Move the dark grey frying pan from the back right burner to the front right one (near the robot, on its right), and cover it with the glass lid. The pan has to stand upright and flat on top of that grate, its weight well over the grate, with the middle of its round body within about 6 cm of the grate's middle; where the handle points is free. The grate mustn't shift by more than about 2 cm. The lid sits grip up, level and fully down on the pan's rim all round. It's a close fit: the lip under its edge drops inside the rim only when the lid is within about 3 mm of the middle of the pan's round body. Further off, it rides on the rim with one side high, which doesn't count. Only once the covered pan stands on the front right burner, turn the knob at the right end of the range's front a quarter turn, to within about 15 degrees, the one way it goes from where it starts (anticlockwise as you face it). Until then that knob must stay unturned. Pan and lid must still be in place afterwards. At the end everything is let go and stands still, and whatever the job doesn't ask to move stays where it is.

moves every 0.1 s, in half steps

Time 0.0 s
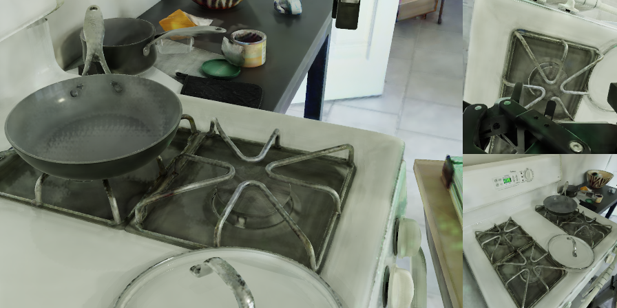C535 R531563399495597476489475404088e643473368

R490502506500502500492
R478506511498502499492
R452514524496504500487
R428520535494506499493
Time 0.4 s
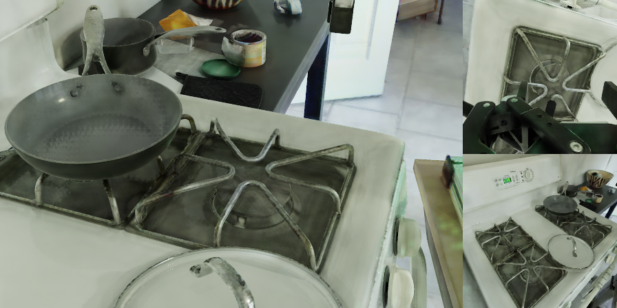C535 R529564400493597476488475404076e640472369

R428518533494506499494
R418518539492506498492
R411520544492506498493
R403522551492506498494
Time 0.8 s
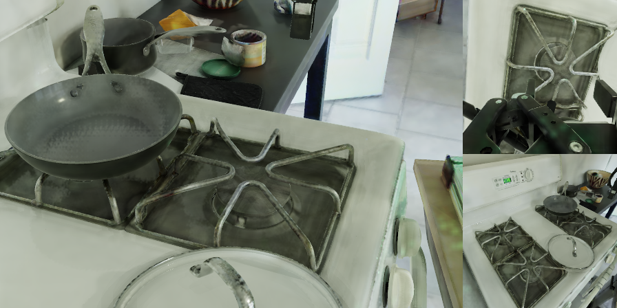C535 R519567404492596473483472405065e629467374

R418518543494502499500
R417520545495502497492
R412520547494504499492
R403522551494506499494
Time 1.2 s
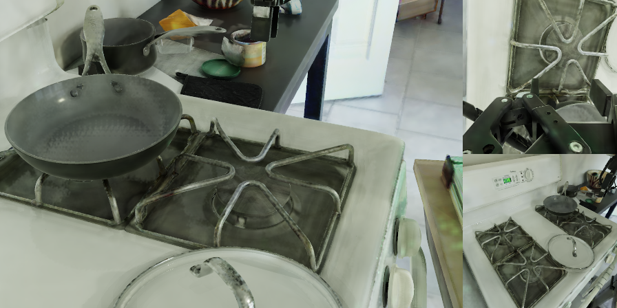C535 R509570409491595470480469407058e615463378

R418518543496504500500
R416522547497504498493
R412524547494504499493
R402524552494504499493
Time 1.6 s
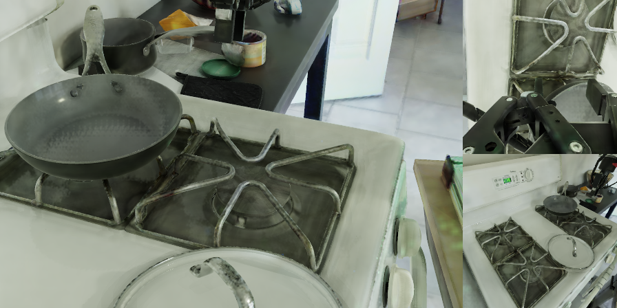C535 R500572413490594468477467408051e602461380

R419520546
R416524547497502498493
R413524545494504499493
R410522546494504499493
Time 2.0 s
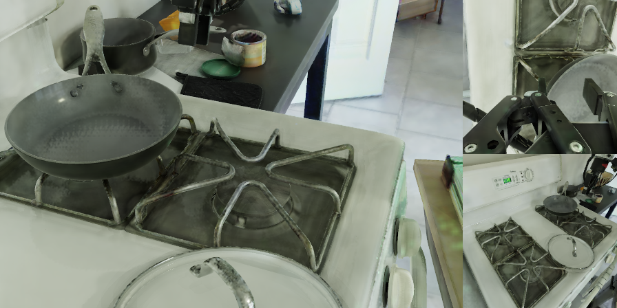C535 R488576420488593466474464410044e586463381

R425518540495502497500
R431516537495500497500
R438512532495500497500
R447508530494500499500
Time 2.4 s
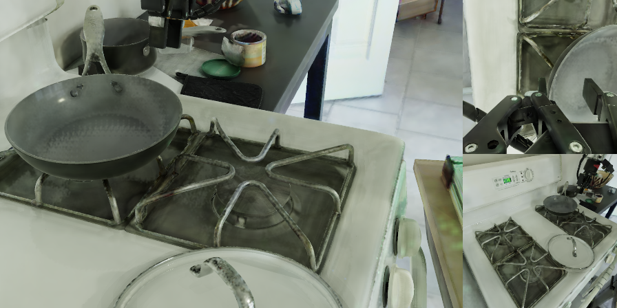C535 R479578424487593465471463411044e574466381

R455506527494500499500
R461504524494500499500
R468504521
R470502520
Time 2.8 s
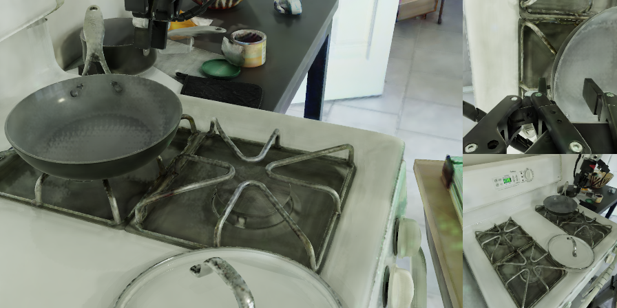C535 R474580426487593465470463412044e568468382

R474502518
R474500518
R475500516494498499500
R479500513493498501500
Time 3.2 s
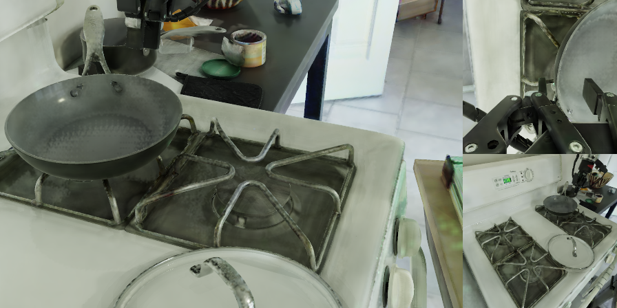C535 R471580428487593464470462412044e565469382

R482498511
R487498507
R490496506
R491494504
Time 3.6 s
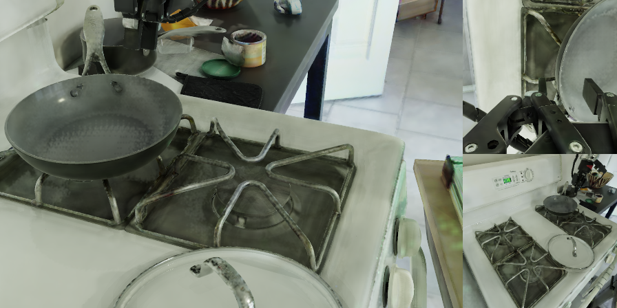C535 R471581428487592464470462413044e563470383

R491494504
R493496505
R494498503
hold
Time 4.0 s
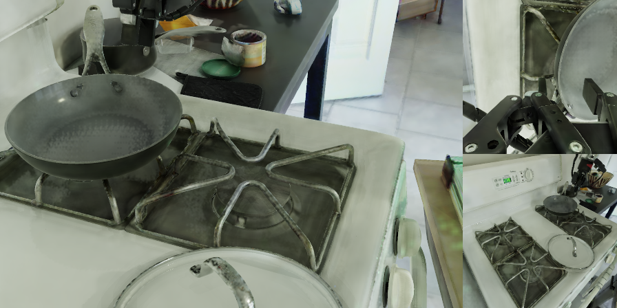C535 R470580429487592462471460413044e562471383

hold
hold
hold
hold
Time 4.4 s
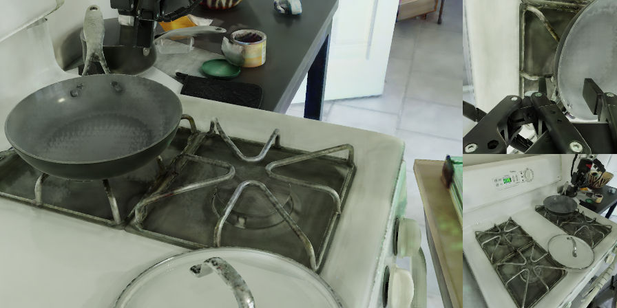C535 R469580429488592462471460413044e561471383

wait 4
R501506494
R500514491
R497534480502502501500
R496554475
R493574471
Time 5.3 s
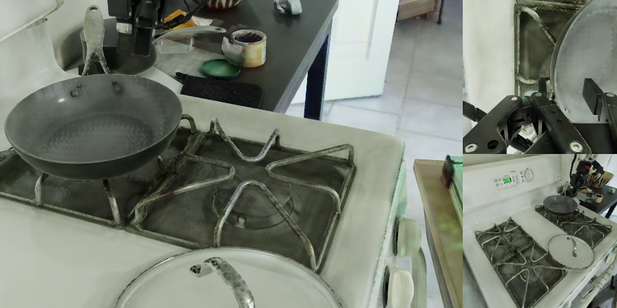C535 R469583426488591460471459414044e560472383

R493584471
R494576478504502500500
R495564484506502501500
R497542494506502501500
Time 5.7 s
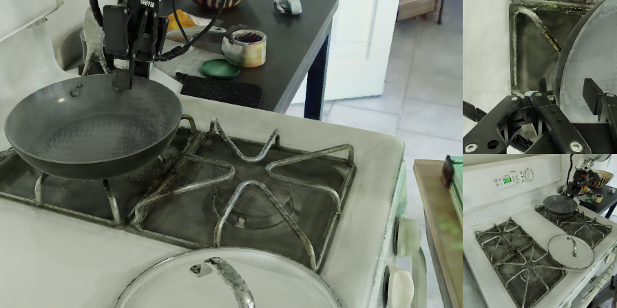C535 R468593422489591460470458414044e557474382

R497526498506502501500
R499516502505502503460
R499512502507502504460
R499510502507502504460
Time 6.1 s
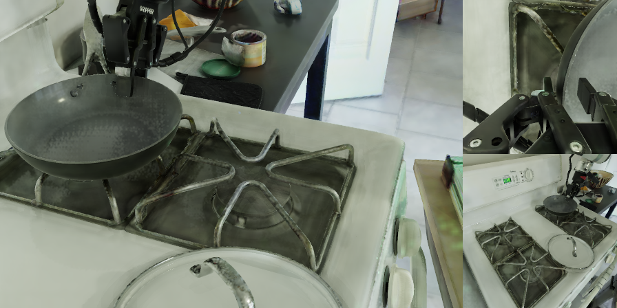C535 R467594422488591460470459414028e556474382

R501512503505502503467
R502512501505502503477
R502512501505502503486
R501506498503500502495
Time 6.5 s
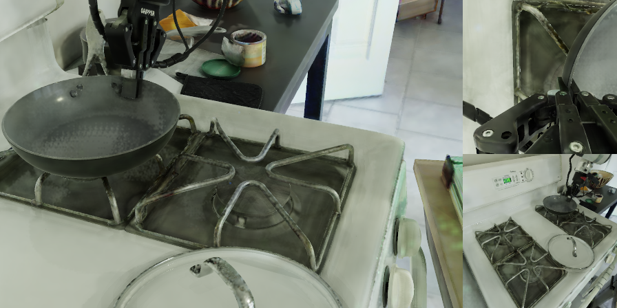C535 R467595422488591461470459414005e556474382

R502500497504500500495
R505488496504500500495
R509476496
R530464492
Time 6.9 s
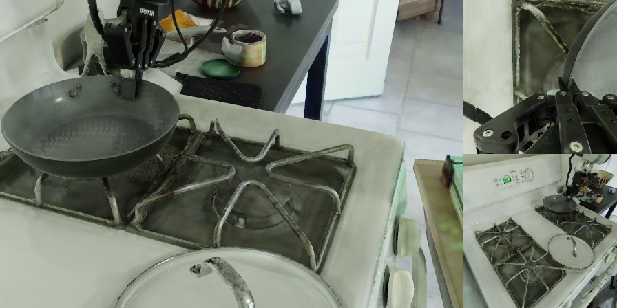C535 R467595422487591462470460414005e556474382

R551452487
R577448481
R596446476
R595448473
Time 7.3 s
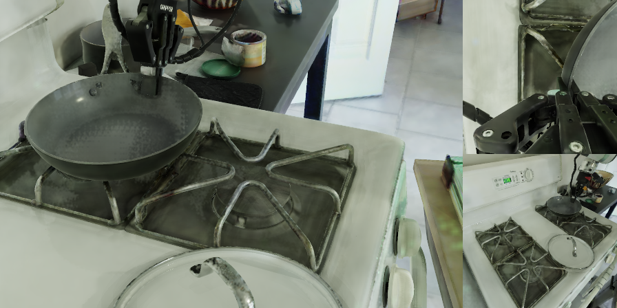C535 R476593421489592463471461412005e563470382

R599452471
R601458467498506503495
R605464465498506503495
R577468470
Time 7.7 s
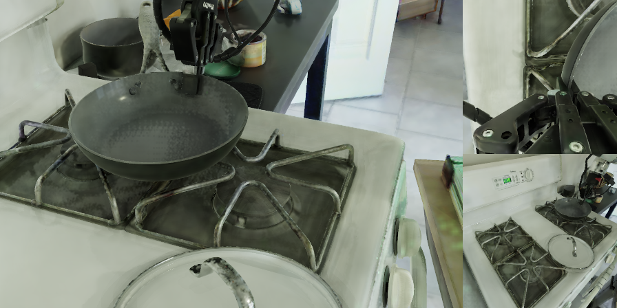C535 R488592419489592463471461413005e574466382

R578470471
R580472472
R584476474
R570474478
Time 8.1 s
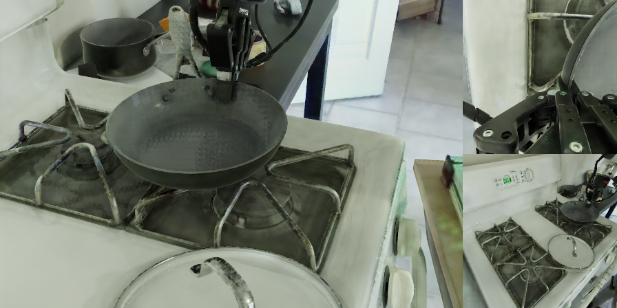C535 R500593415489592462471461413005e585463382

R562474480
R553474484
R546478487
R541478489
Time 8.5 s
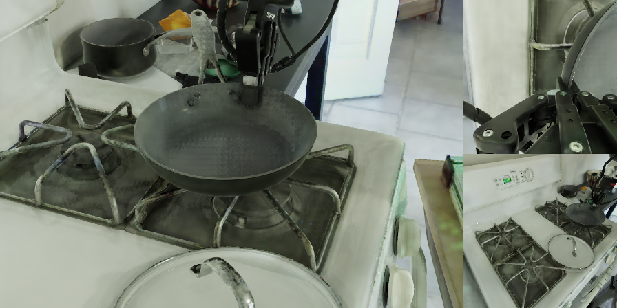C535 R508593413488592462471460413005e592462381

R535478490
R527478492
R524478495
R521480496
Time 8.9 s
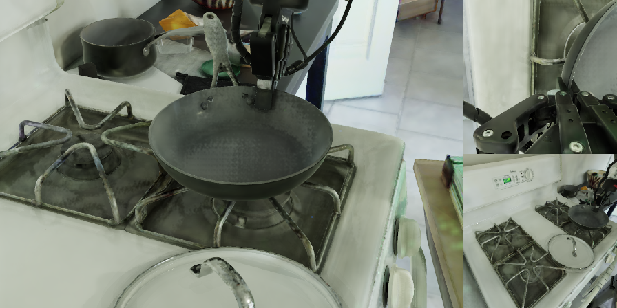C535 R512594412488592462471460413005e596461381

R521482496
R521482496
R515480497
R510478499
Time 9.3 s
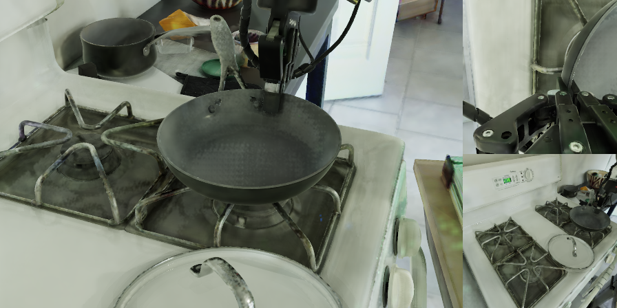C535 R514595411488592462471460413005e598461381

R506478501
R505478503
R503478502
R503482499
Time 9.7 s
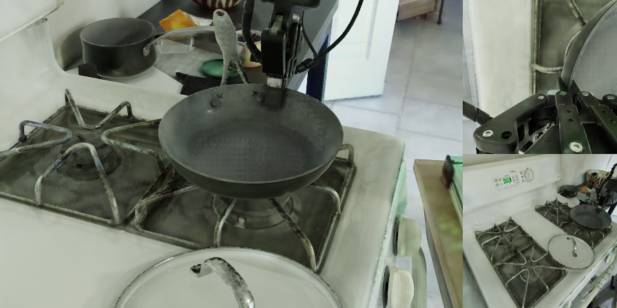C535 R514593412487592463470461413005e601461381

R502490497
R502496497
hold
R500504500
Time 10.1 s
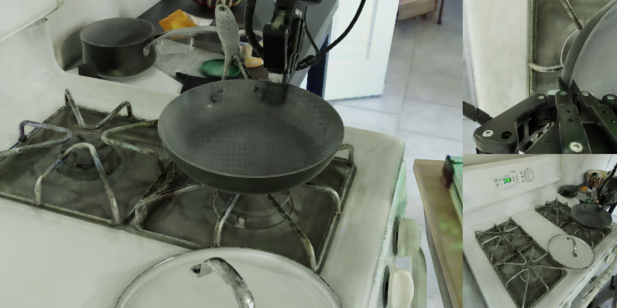C535 R515591412486592463470460414005e604461381

R500504500
hold
hold
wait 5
R496498503
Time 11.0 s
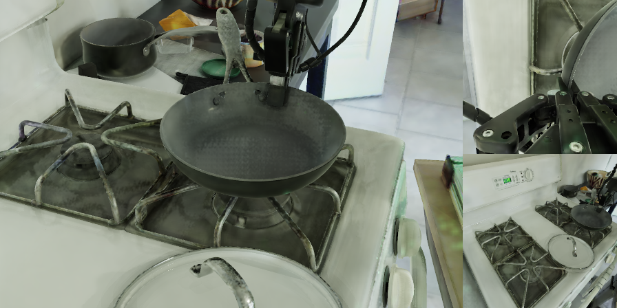C535 R515592411487592462469460414005e603461381

R495496502
R495496502
R496498503
hold
hold
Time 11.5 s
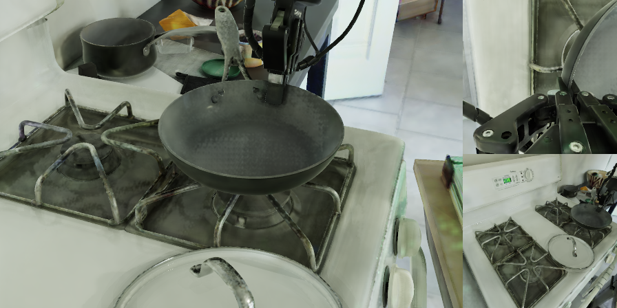C535 R515592412487592462469460414005e603461381

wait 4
R501502498
R501504498
R504510497
R506514497
R508518498
R508520498
R505518498
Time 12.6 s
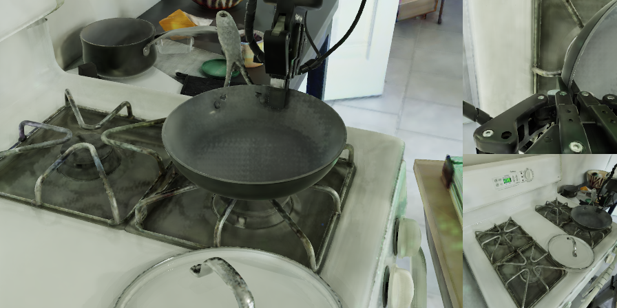C535 R516593412488592462469461413005e601461381

R504516497
R501512498500502504535
R501510498500502504535
R500508500500502504534
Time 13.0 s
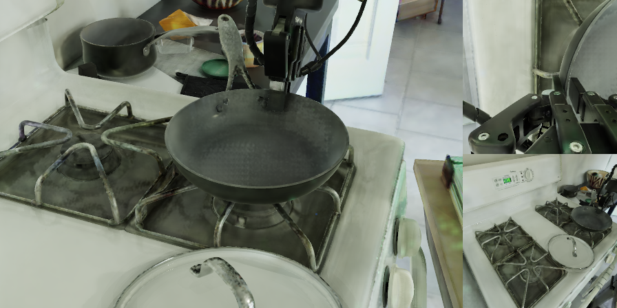C535 R516594412488592462469460414019e600461381

R503510499501502503525
R507500504501502503516
R508490509502502501508
R508464509
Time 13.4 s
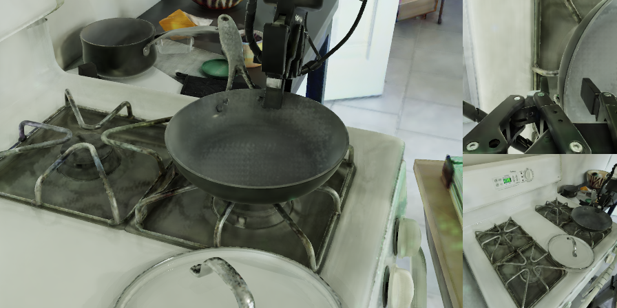C535 R515593412487591462469459414040e602461381

R510440510503502499500
R509420489502506492500
R504408465501512487500
R497424436501516482500
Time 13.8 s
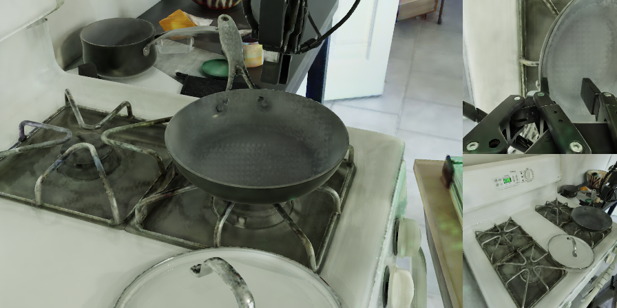C535 R514583410486591461467459415040e609462379

R494446421503520479500
R495466415505520475500
R499486412504522472500
R500498410503524470500
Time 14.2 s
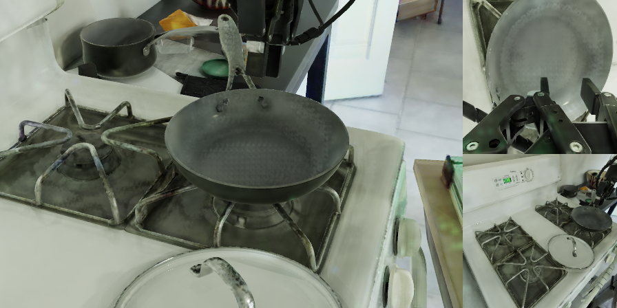C535 R510576397490592462456462419040e614462376

R497504408503526470500
R500506431504520477500
R496508429502522476500
R495508424500524475500
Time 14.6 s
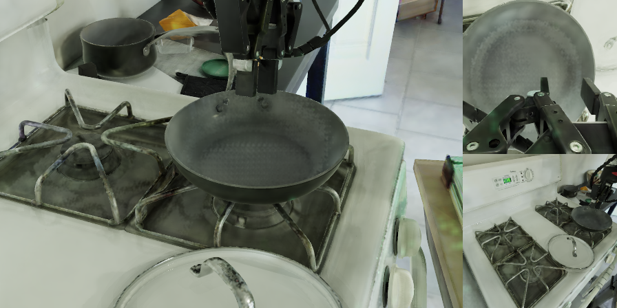C535 R508575386496593463445467423040e613462374

R491510410500528472500
R495510428501522478500
R491512426500522475500
R488514424501524473500
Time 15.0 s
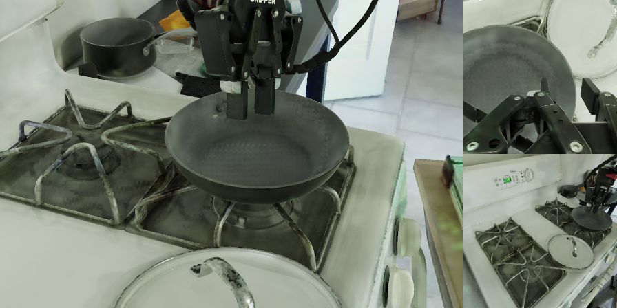C535 R506575374500593463435472429040e612462373

R482514414501528470500
R483512433500522475500
R480516429500522475510
R479518426500522475510
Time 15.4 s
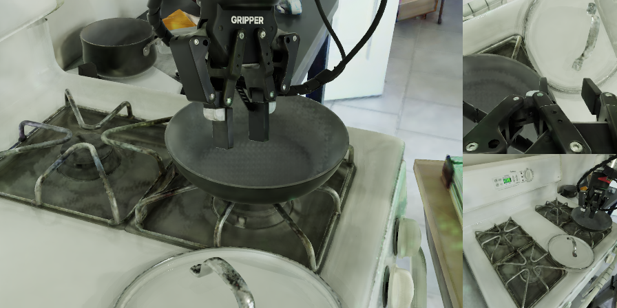C535 R504576362505592462426478437046e608461372

R478520421501522473508
R482520435502518476500
R482522442503516479500
R484524452502516480500
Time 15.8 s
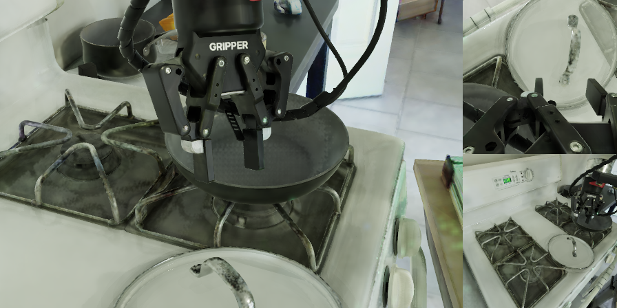C535 R501578353509592461420484442050e602461371

R486524455501514482500
R486522460502514485500
R487520465502512488500
R488518473501510489500
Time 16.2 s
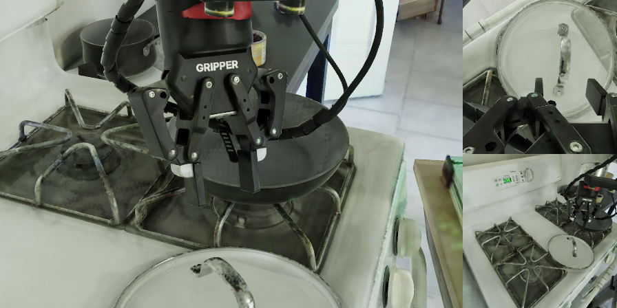C535 R500579347512591460417487445050e598461370

R489518475503510490500
R489518478503510490500
R489518478503510490500
R489520478504508493500
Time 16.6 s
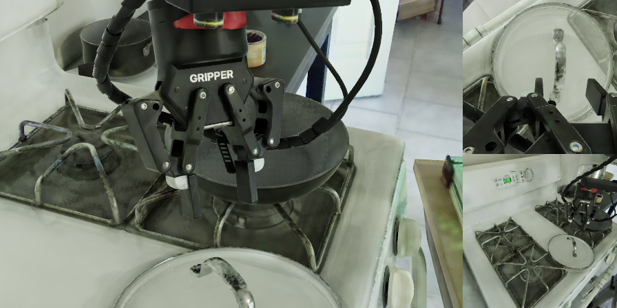C535 R500580344514591460416489447050e596461370

R489518482504508493500
R491516488503508495500
R491514492505506496500
R491514495505506496500
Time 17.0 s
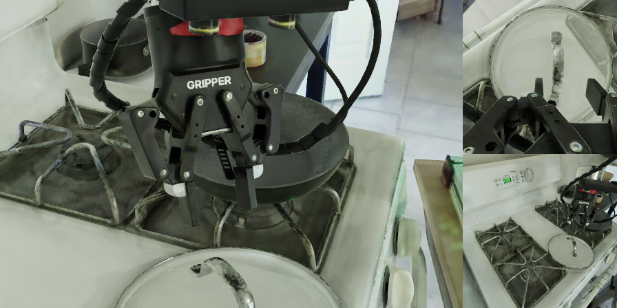C535 R499580343514590459415490448050e595461370

R491514495505506496500
R491514495505506496500
R493512496504504497500
R494510499
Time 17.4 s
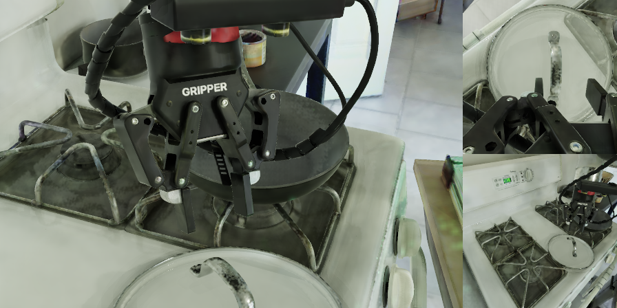C535 R499582342514591460414491449050e593461370

R497506501
hold
hold
R501496503
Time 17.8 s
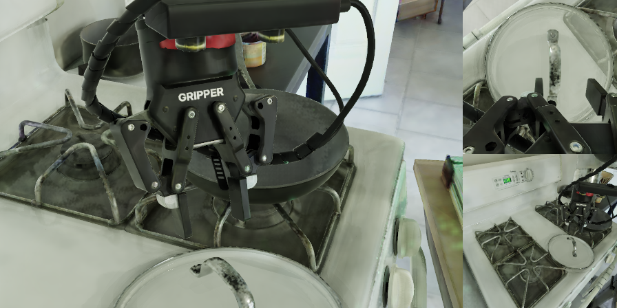C535 R498582342515591461414492450050e592461369

R503496504
R503498504
R503498504
R503498502
R503498502
R503498502
R504506500
R505514496499500497500
R509532489
R511552481497502496500
R513568473
R514578467495502497500
